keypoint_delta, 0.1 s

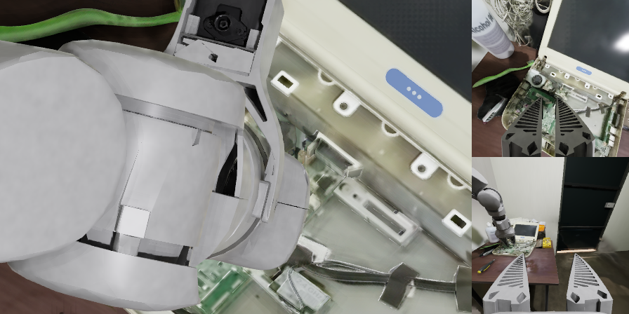R 43 591 -141, 57 34 75, 80 -3 -60, 119. L -4 769 295, 10 94 34, 96 -1 -26, 32. Camera 804, 0 93 38, 100 1 0

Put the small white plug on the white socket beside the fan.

L499501501493500502504499499
